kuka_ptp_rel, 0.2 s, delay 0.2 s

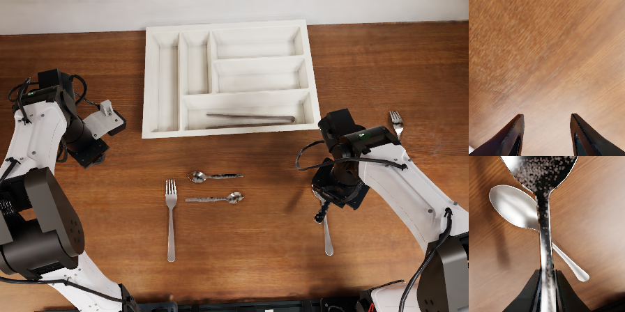R joints 14 88 57 -61 0 50, 237 -186 84, -6 0 -100, -59 -81 3, 12. L joints 13 108 82 -59 0 60, 356 339 80, 4 0 -100, -72 -69 -3, 39. Camera 18 28 898, 37 -1 -93, -3 -100 0

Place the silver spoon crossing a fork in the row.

R: PTP_REL {A1 5.26, A2 -0.84, A3 -1.68, A4 0.83, A5 0.12, A6 -1.86}
R: GRIP(0.0)
L: PTP_REL {A1 2.92, A2 4.34, A3 6.16, A4 -1.81, A5 -0.12, A6 -1.76}
